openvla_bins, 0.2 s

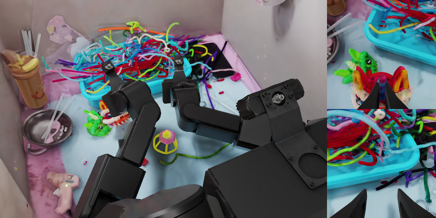R 35 -77 1153, -14 -29 95, 99 -9 12, 40. L -141 -24 1057, -41 6 91, 79 -47 39, 7. Camera 929, 0 -63 -77

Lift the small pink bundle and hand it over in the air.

149 123 135 127 140 146 104 136 121 136 127 129 130 0
